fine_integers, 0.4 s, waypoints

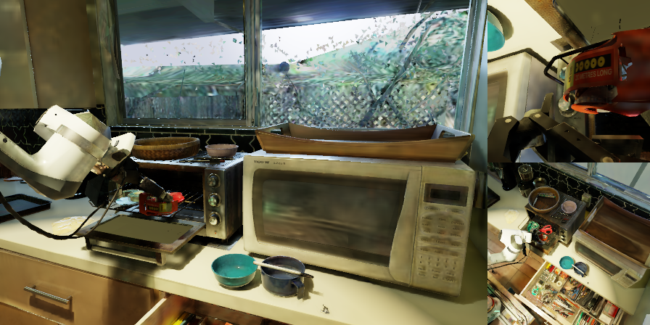R 621 -20 188, 67 -32 -67, 42 91 -1, 88. Camera 25 -605 436, 86 48 -19, 48 -88 -1
62088,-1955,18771,4953,22597,-2345,8840

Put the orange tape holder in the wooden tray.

62208,-1783,18759,4913,22643,-2206,8804
